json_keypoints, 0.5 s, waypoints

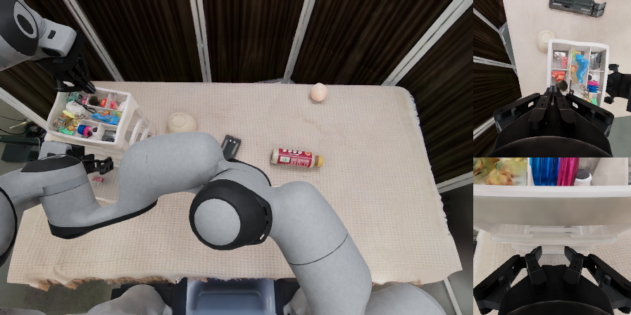R 438 403 89, 58 -12 -81, -20 -98 0, 54. L 588 379 255, 1 -13 -99, -98 19 -3, 1. Camera 141 -28 843, 37 -1 -93, -2 -100 0
{"right": {"points": [369.5, 416.7, 186.6, 445.8, 438.9, 89.4, 431.2, 366.6, 89.5]}, "left": {"points": [587.3, 394.6, 374.1, 577.8, 380.5, 254.8, 598.9, 376.5, 255.6]}}

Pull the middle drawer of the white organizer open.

{"right": {"points": [307.1, 421.4, 189.2, 385.2, 447.2, 92.6, 368.7, 366.8, 92.7]}, "left": {"points": [583.6, 394.4, 345.1, 570.4, 378.9, 226.4, 590.0, 374.7, 226.5]}}
